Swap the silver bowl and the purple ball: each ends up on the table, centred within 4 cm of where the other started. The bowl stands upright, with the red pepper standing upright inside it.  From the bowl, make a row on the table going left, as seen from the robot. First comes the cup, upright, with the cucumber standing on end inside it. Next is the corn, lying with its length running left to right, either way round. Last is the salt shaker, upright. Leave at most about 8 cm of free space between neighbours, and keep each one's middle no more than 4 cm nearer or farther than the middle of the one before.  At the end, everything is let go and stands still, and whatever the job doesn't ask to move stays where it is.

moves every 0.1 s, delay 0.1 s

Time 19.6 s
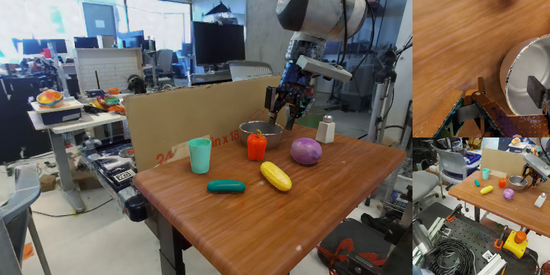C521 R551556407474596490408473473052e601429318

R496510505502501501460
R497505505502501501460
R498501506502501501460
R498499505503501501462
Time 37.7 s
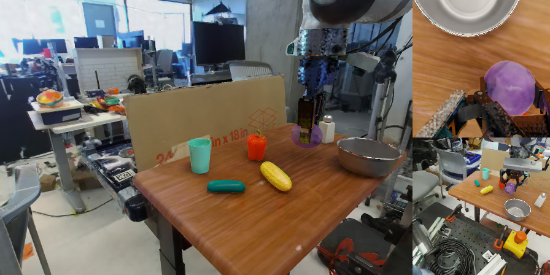C521 R558550375500600500444500417051e603409297

R499502502
R498502502
R498502502
R499502502
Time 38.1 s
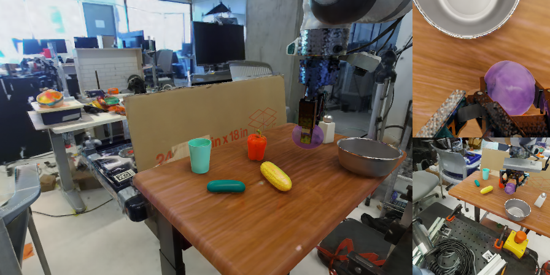C521 R558550375500600500444500417051e603409296

R499502502
R499502503
R499502502
R498502502
R498502502
R498502502
R498502502
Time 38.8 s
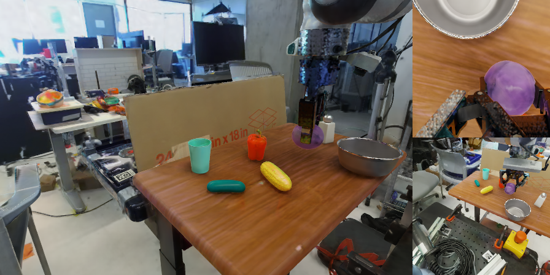C521 R558550375500600500443500418051e603409296

R498502503
R498501503
R498500503
R499500502
hold
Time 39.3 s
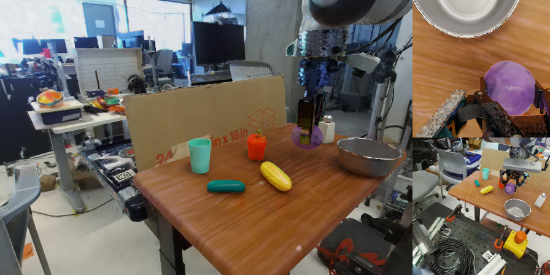C521 R558550375500600500443500418051e603410297

hold
R495500508500502500490
R490499515500504500490
R483499526500507500490
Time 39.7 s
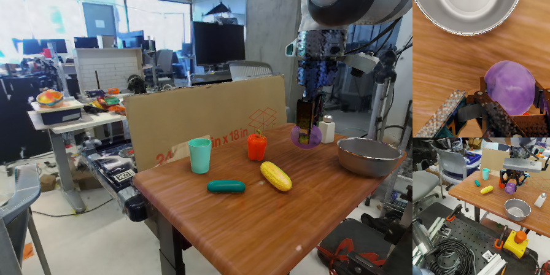C521 R557550376500600500442500418051e602410297

R478499533499510500490
R481500528498509500490
R479501531497510499490
R477502533497512499490
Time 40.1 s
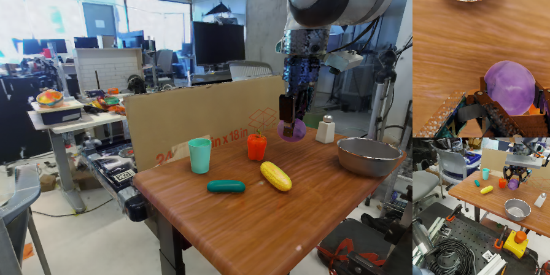C521 R551549386499600502435501424051e599415302

R479501529497511500490
R477504530497511500490
R478507528497511500490
R483507522497509500490
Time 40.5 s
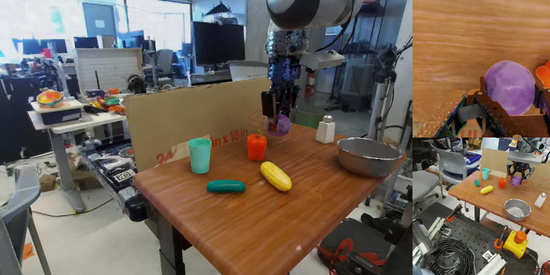C521 R545550395500600503427502431051e595420306

R485512518497508501490
R488515513496507501490
R490515511496506501490
R493511507496505500490
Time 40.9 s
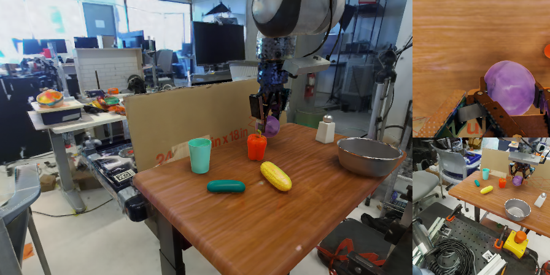C521 R541553401500600503423502436051e592426310

R495510503497504500490
R496509500497503501490
R497508498497502501490
R498508498497502501490
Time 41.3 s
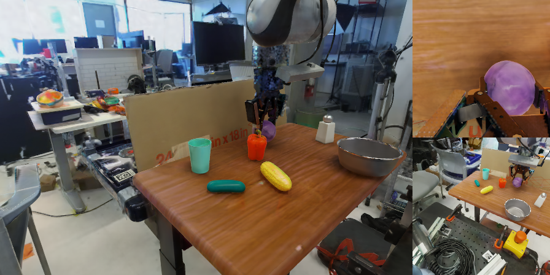C521 R540557402501600502422502438051e590430312

R498506498497502501490
R498505498498502501490
R498505498498502501490
R498504498
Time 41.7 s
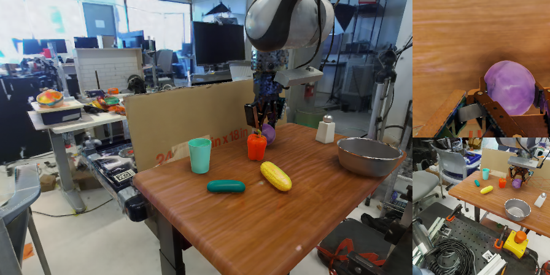C521 R540559402501600502421502439051e589431313

R498503498
R499502499
R499502499
R499501499
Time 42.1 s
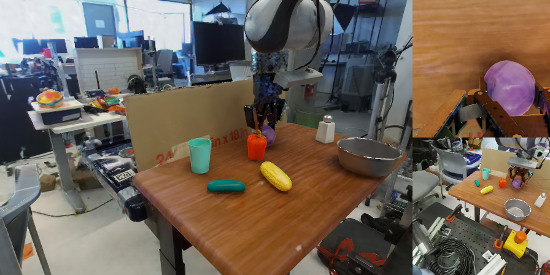C521 R540560402501600502421502439051e589431313

R499501498
R499502498
R499502498
R499501499499500501538
R499501499499499501538
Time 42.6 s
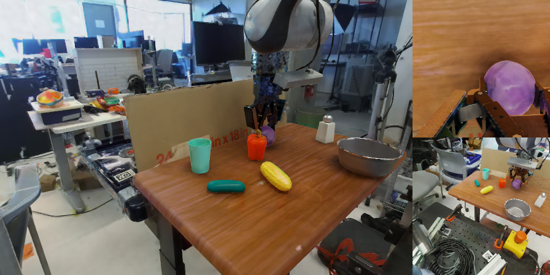C521 R540560402500600501420501440051e589432313

R499500499499499501538
R499500499499499501530
R500499499499498500520
R500499500499498500510
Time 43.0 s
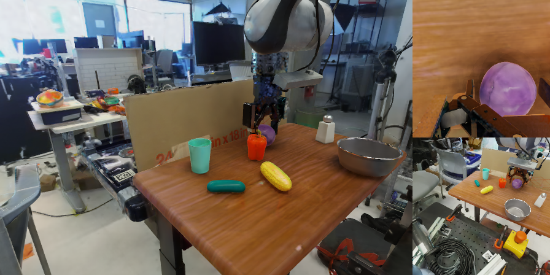C521 R539560402500600501420500440088e589432313

hold
hold
hold
hold
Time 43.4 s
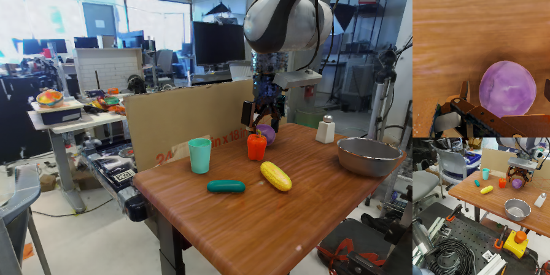C521 R539560402500600500421500439088e589432313

hold
hold
hold
R500493500
